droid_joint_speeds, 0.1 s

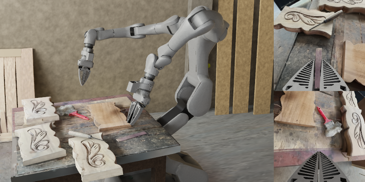R joints -24 -62 -57 -67 4 5 72, 638 -362 124, 29 34 -89, 95 0 31, 0. L joints -42 46 156 -132 -153 -14 48, 501 225 88, 43 9 -90, 21 -98 0, 20. Camera 1000 1686 821, -32 -88 -34, -94 34 0

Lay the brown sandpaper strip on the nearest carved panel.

[0.00, 0.00, 0.00, 0.00, 0.00, 0.00, 0.00, 1.00, 0.28, -0.08, 0.01, 0.10, 0.14, -0.19, -0.10, 0.70]
